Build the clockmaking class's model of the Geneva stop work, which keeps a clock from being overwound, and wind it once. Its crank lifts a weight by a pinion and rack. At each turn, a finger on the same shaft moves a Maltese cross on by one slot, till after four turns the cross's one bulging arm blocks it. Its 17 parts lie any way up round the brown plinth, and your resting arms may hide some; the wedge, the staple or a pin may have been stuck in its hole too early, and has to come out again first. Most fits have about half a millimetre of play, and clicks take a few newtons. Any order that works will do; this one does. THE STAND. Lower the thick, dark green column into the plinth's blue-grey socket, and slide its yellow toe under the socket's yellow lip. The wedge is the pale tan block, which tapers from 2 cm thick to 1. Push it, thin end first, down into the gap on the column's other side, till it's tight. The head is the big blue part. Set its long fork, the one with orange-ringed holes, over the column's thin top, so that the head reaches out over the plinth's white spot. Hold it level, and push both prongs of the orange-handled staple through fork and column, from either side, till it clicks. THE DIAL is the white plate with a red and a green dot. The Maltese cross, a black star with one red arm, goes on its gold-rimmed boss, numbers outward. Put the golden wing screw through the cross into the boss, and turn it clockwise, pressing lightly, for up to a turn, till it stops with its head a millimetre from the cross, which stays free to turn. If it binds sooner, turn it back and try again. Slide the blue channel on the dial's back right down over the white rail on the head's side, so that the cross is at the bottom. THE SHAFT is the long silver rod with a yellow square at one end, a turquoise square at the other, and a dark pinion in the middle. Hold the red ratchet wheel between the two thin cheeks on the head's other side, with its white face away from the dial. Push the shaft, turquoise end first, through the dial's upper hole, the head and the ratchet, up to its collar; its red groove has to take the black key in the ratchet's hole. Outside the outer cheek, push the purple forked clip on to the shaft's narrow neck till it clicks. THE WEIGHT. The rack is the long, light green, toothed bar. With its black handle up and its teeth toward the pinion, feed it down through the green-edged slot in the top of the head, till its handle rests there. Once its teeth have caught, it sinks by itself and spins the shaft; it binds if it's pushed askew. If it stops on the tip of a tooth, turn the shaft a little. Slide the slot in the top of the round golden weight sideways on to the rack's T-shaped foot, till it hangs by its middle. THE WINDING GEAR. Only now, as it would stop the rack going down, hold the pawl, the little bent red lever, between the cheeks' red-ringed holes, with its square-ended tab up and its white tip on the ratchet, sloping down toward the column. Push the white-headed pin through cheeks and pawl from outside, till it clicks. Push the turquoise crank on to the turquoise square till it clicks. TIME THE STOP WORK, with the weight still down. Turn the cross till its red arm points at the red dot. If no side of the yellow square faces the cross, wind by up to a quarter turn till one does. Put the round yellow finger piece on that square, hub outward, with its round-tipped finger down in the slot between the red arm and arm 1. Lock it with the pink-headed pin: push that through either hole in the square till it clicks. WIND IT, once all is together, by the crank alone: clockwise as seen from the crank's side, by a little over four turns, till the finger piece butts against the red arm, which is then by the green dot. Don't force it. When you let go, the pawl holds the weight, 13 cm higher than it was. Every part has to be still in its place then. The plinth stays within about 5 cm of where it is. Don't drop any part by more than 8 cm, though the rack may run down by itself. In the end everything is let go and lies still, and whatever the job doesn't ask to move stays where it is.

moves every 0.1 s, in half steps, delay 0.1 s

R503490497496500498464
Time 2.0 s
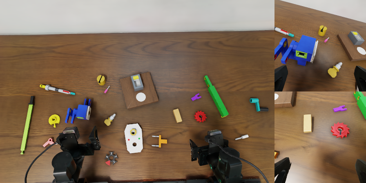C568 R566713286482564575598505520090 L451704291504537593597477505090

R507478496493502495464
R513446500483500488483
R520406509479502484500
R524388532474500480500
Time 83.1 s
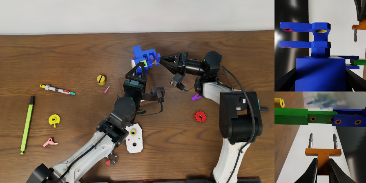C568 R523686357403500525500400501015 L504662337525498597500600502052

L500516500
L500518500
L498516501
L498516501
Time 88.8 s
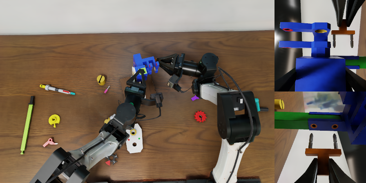C568 R520687356403500525501400501015 L505674337525499597499600501052

R491496492497506500490
R491492492
R495488494
R499488496
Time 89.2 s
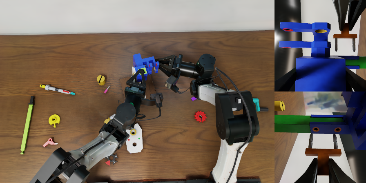C568 R518688356403500526500400502015 L504674337525499597499600501052

R502486496
R503486495
R503486495
R503486495
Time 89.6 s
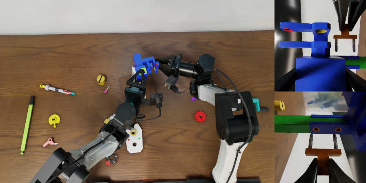C568 R518689356403500526500400502015 L504674337525499597499600501052

R502486496
R500492497
hold
hold
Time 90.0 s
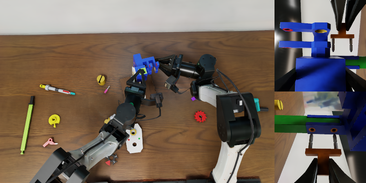C568 R518687355404500528500400501015 L504674337525499597499600501052

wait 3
R499498498
R496498498
R495498497
R495496497
R496498498
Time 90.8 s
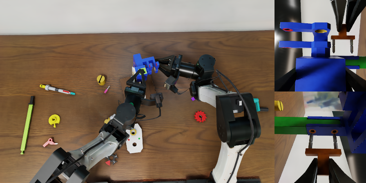C568 R517687355404500528500400502015 L504674337525499597499600501052

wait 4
R500498500
R497498500
R496498498
R493500498
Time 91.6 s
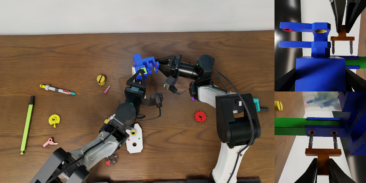C568 R517687354404500528500400502015 L504674337525499597499600501052

R493500498
R493500498
R494500499
R494498499
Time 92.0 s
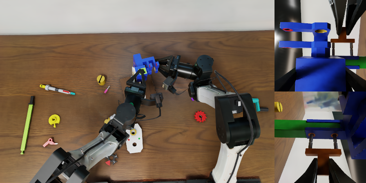C568 R516687354404500528500400502015 L504674337525499597499600501052

R496498498
hold
hold
hold
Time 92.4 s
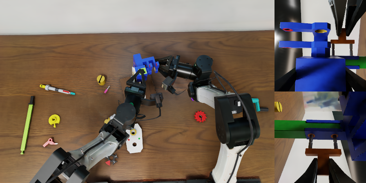C568 R515687354404500528500400502015 L504674337525499597499600501052

R496500498
R493500498
R490500498
R489498496
R490498498
R492498496
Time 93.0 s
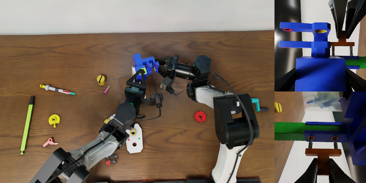C568 R514687354404500528500400502015 L504674337525499597499600501052

R495500497
R496498498
R496498498
R496498498
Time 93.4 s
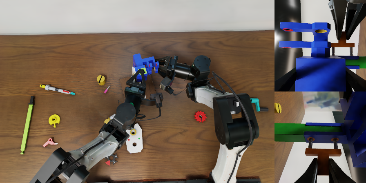C568 R513687354404500528500400502015 L504674337525499597499600501052

R496498498
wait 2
R493500498
R489498496
R485498494501498502490
R482500494
R478500492
R478500492
